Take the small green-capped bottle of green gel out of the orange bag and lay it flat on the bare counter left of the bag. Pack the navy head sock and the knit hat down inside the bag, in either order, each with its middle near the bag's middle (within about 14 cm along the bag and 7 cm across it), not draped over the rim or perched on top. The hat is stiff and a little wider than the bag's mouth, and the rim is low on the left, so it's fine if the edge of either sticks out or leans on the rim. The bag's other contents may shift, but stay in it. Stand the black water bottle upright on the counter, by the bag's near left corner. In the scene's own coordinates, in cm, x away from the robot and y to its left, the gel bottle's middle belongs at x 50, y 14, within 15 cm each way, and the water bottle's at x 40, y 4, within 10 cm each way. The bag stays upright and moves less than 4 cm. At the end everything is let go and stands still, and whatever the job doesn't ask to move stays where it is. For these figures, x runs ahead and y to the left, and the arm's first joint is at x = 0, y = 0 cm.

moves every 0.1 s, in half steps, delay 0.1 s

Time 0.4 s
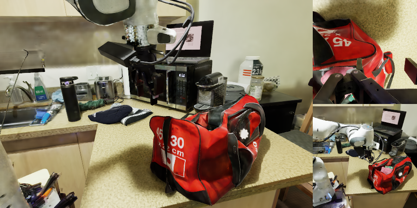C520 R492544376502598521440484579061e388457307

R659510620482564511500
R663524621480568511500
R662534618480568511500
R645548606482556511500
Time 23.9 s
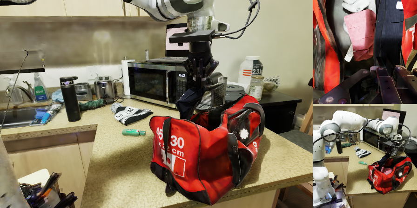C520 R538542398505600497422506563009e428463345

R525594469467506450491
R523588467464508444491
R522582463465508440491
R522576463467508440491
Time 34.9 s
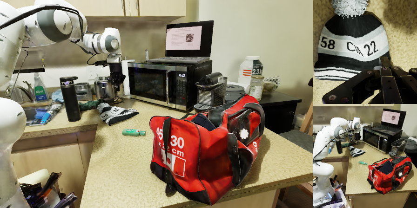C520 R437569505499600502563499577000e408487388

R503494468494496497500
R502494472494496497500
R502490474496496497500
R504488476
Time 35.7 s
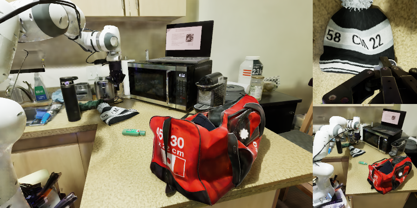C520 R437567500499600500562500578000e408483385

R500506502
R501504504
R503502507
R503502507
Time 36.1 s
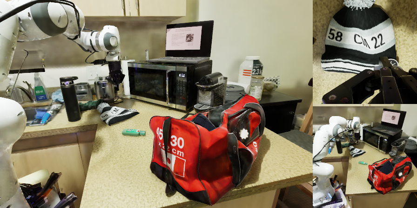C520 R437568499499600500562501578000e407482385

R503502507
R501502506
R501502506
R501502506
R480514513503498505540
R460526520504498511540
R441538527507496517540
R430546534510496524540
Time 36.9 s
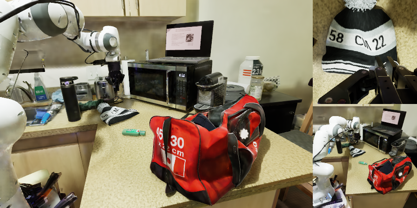C520 R435569500498600499561502579016e407483385

R428548535512494526540
R428546533512496528540
R428544531512496528540
R431542530512496528540
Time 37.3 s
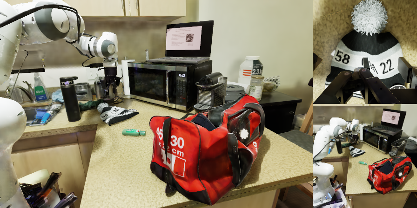C520 R424576504488599502558505581053e407485387

R435540530512496526531
R437538529512498526522
R456526522509500520513
R473514516508502515500
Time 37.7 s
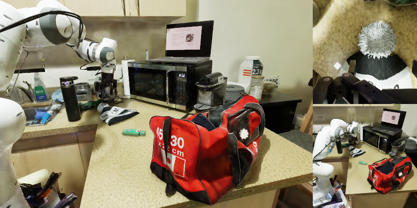C520 R415582507478597505555508583086e407488389

R488504512506502511500
R492498511507502509500
R495498509507502509500
R495498509505504509500
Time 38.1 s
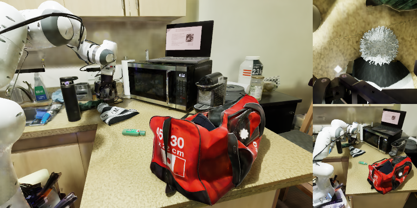C520 R413583508475597506554509584088e407488389

R495500505503504507500
hold
hold
hold
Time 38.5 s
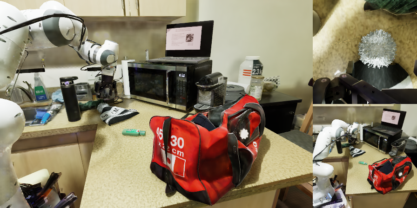C520 R413583509472596508555509583088e408488389

hold
hold
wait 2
R491514503493506481500
R483530505488510462500
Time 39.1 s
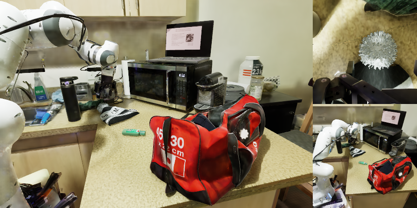C520 R412583509472596508555509583088e407489389

R478548509483514451500
R474560514482516447500
R487570518488512460500
R505576519494510473500
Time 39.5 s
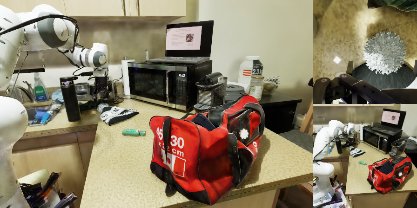C520 R407589508490599501560505580088e401491392

R522572518499506482500
R530566515500506488500
R526554514500504490500
R516546513500504490500
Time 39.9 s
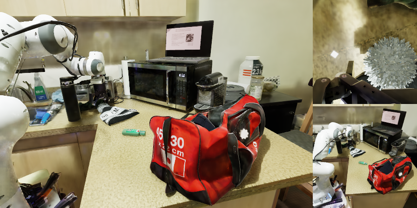C520 R407601508496600500562503579088e398496395

R512528514499502492500
R510514514499502492500
R510504514501502492460
R510502514501502492460
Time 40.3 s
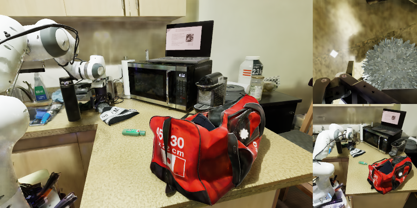C520 R407605508496600499562503579087e398498396

R508502511501502492460
R509502509499502492460
R507502509499502494460
R505506505499502494460
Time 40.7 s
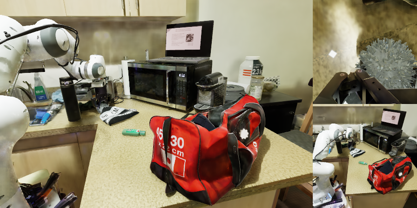C520 R408605509498600500562501578057e398499396

R504506503499502496460
R502506498496500497460
R501478496
R501448496
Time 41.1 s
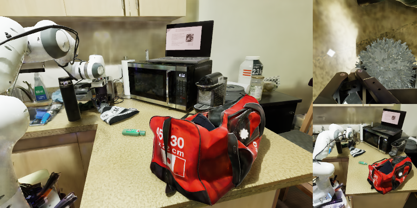C520 R408605510500600500563500578056e398500397

R501418494
R501392492
R507374481
R511362469
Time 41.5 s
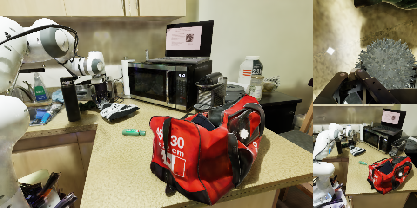C520 R409598512501600500563500578056e397499396

R521356455
R527356445
R528368440
R526382435
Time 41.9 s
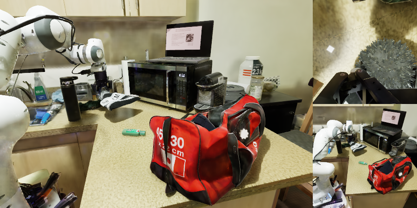C520 R413580510502600500564499577056e398492392

R515420442499496506490
R505450452499496506490
R498472459497494506490
R497482465497494506490
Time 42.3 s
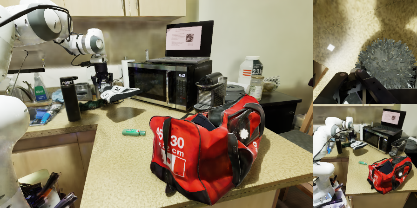C520 R415570507502600501565498576056e399486388

R497484469497494506490
R496480471499494506490
R496478473499496506490
R495482477
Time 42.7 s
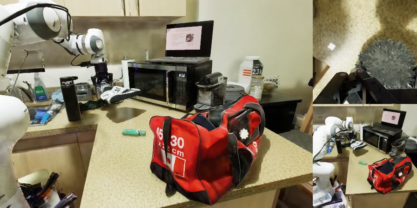C520 R416570505502600500564499577056e399484387

R495488483
R495498491
R496504497
R497506504
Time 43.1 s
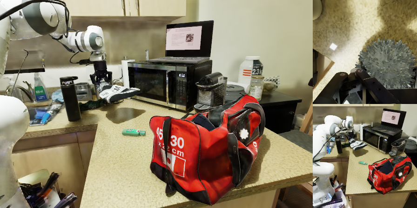C520 R415567502500600500563500578056e399481384

R499506506
R501504508
R501502508
R501502508
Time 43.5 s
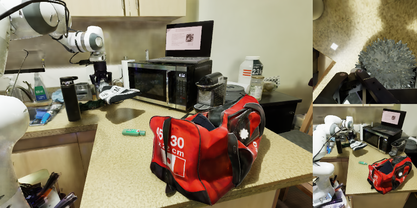C520 R415568501500600499563501578056e399481384

R500502510
R498502510
R500502510
R501502508
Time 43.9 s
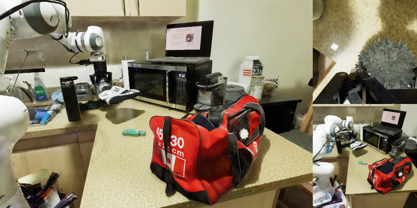C520 R415568501499600499563501578056e399481384

R501502508
R501502508
R501502506
R501500504
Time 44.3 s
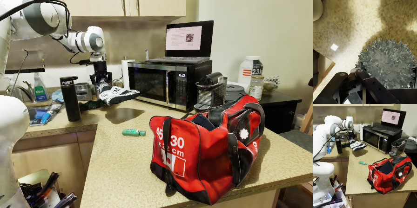C520 R415568502499600499563501578056e399482385

hold
hold
hold
hold
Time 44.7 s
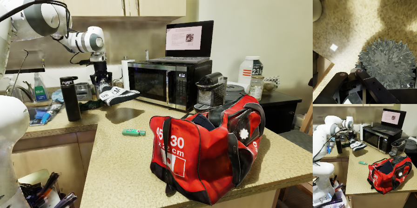C520 R415568503499600500563501578056e399482385

hold
hold
hold
hold
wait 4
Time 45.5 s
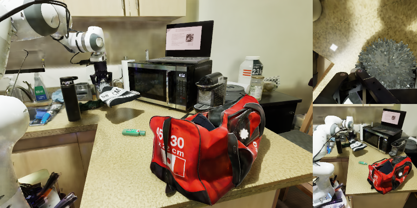C520 R415568503500600500563500578056e399482385

hold
hold
hold
hold
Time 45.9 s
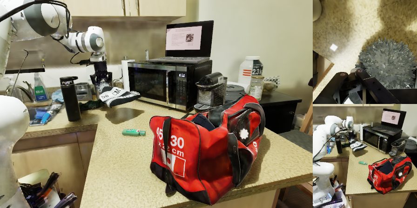C520 R415568503500600500563501578056e399482385

hold
hold
hold
hold
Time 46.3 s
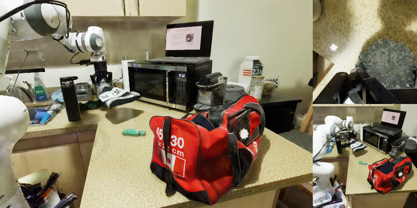C520 R415568503500600500563501578056e399482385

hold
hold
hold
hold
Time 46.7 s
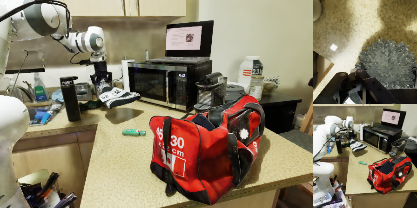C520 R415568503500600500563501578056e399482385

hold
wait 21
R522496473500486500490
R547490447500472500490
R578484413500452500490
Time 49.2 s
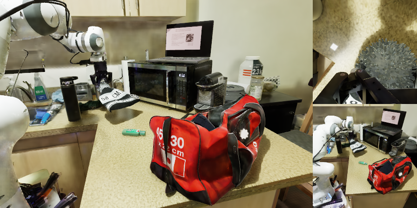C520 R416568501499600499561501579056e400481384

R602478390502440502490
R617474374504432501490
R620474367504428501490
R614476364506426499490
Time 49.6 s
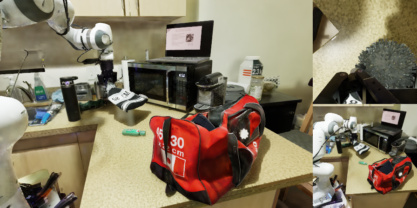C520 R430565486497600497539504592056e404472374

R610478367506424499490
R609478369507424497490
R609478371507424497490
R612478376507424497490
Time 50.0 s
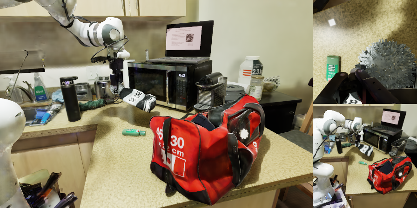C520 R447562466495600496505504600056e408464360

R614476378507424495490
R616476380505424495490
R615476382505424495490
R617476383505424495490
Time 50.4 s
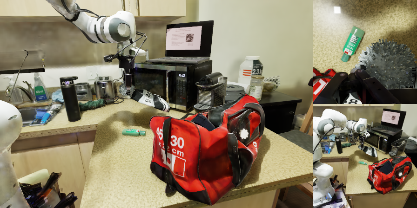C520 R463559446494600496470502595056e410459348

R618474381505424495490
R620472381503422494490
R620470379503422494490
R620472379501424494490
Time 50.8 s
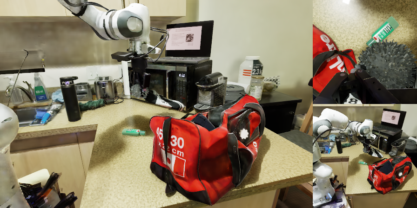C520 R480556427494600497439499579056e411457340

R620474379499424494490
R617478385499432494490
R616482391499440494490
R614486394497450493490
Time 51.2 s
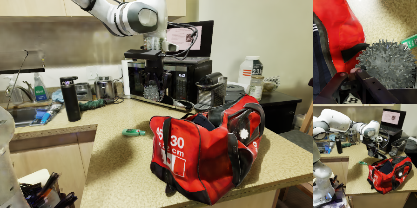C520 R496554408495600497416497555056e412456334

R613490398497458493490
R617492401497462493490
R622496404495464493490
R620510416493468493490
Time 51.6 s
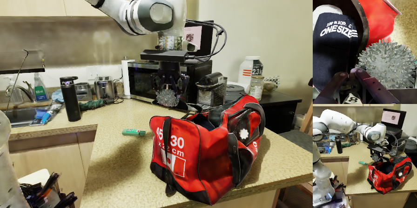C520 R509554391495600497408496538056e414456332

R616526429491470493490
R596550456489480494490
R582570478487488494490
R569576497487494494490
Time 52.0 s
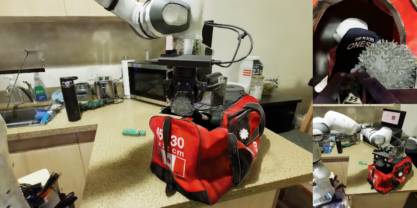C520 R519558378494600494404496529056e418457334

R562576504487498494490
R558562505491512495490
R556548503493526495490
R556538503495536495490
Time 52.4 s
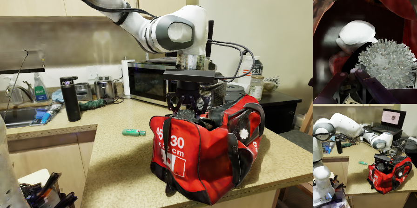C520 R522568377493599490405497532056e422460340

R553538498495542495490
R551540500497536493490
R551542500497530491490
R548544501500520490490
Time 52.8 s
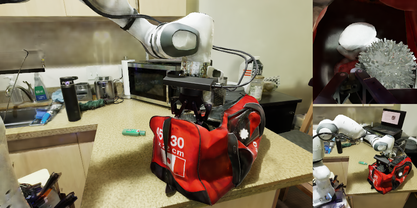C520 R524573377491599491414496550056e425462344

R546546501502514490490
R540538502500508490490
R535532499497504491490
R528526500497500493490
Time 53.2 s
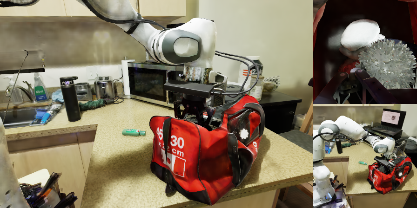C520 R526576377492599494418497557056e427463345

R528522500497498493490
R528522500497498493490
R528522502497498493490
R522518501497498495490
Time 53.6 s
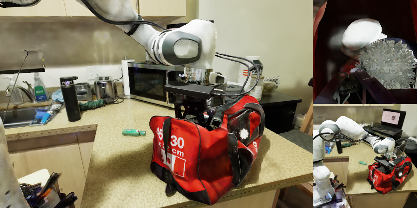C520 R527577377493600494418498558056e428463346

R516514502
R512506502
R510498504
R508494503
